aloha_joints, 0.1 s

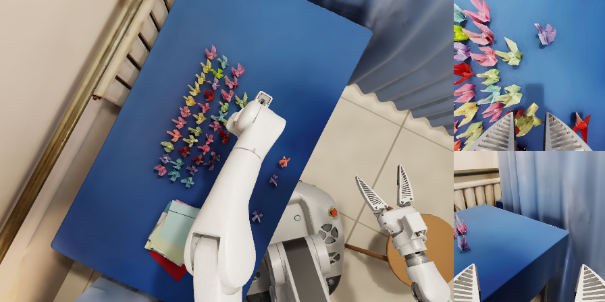R joints -129 3 8 -164 4 -18 7, 336 -249 210, 93 2 -38, 3 -100 0, 119. L joints -69 8 143 -71 -128 59 -5, 561 117 161, 9 3 -100, -67 -74 -8, 35. Camera 444 184 1269, 5 0 -100, -21 -98 -1
[-1.207, 0.135, 2.487, -1.244, -2.226, 1.035, -0.088, 0.30, -2.248, 0.054, 0.136, -2.870, 0.077, -0.309, 0.120, 0.99]

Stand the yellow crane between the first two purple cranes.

[-1.224, 0.196, 2.489, -1.419, -2.059, 0.976, -0.124, 0.28, -2.248, 0.054, 0.136, -2.870, 0.077, -0.309, 0.120, 0.99]
